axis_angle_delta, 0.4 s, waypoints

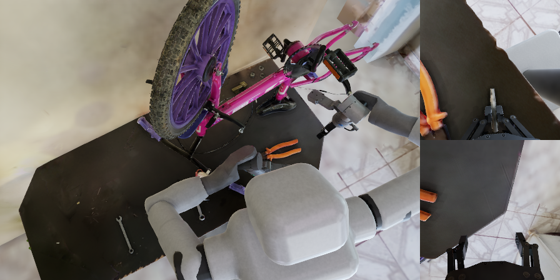R 317 -360 82, 11 -4 -99, 46 -88 9, 72. L 208 -101 12, -15 -39 -91, -93 38 -1, 7. Camera 36 151 1221, 31 -5 -95, -28 -96 -3

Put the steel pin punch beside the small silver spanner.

right position: 0.1 0.0 0.1; rotation: -0.22 -0.93 0.29 0.2; gripper: 7.2
left position: 0.0 0.2 1.1; rotation: 0.89 0.40 -0.23 0.6; gripper: 0.0
